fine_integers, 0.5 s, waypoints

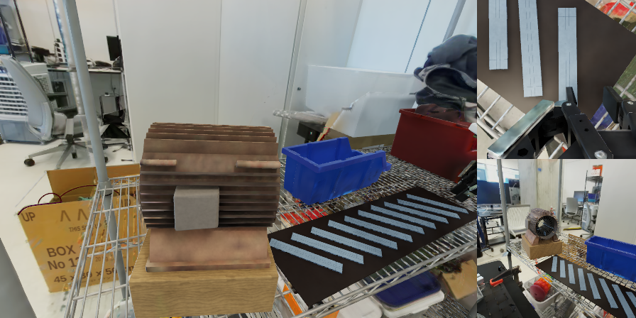R 638 -353 44, 27 30 -91, 75 -66 0, 36. Camera 267 423 365, 87 -27 -42, -26 -96 7
63768,-35307,4362,-26618,-11979,-5648,3618

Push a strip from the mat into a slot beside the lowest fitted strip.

61315,-35019,2733,-26744,-11751,-5679,3579
